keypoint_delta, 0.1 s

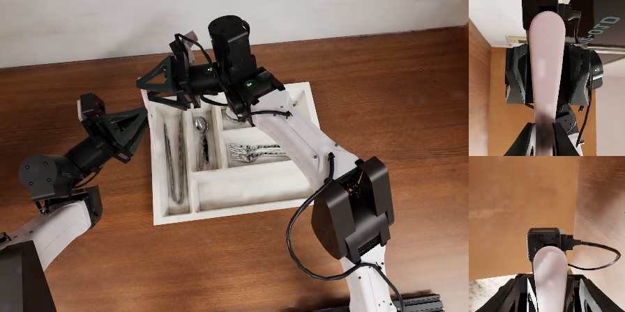R -159 503 305, -98 15 -12, 15 99 3, 43. L -164 507 253, 79 -13 60, -15 -99 -2, 13. Camera 756, 1 95 32, 100 -1 0

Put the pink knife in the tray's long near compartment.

R494503498498496500501505498 L500500500502513500498487499
